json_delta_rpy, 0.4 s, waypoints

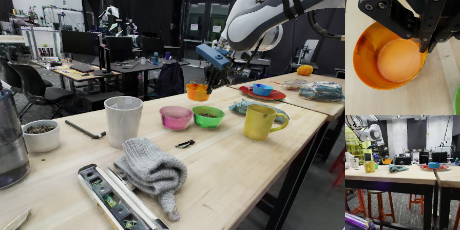R 612 -10 96, 32 -1 -95, -95 2 -32, 5. Camera 118 571 295, 71 -58 -39, -60 -80 8

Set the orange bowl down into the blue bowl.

{"arm": {"position": {"x": 42.1, "y": -122.7, "z": 22.0}, "rotation": {"roll": 1.3, "pitch": 0.6, "yaw": -10.7}, "grip": 0.00}}
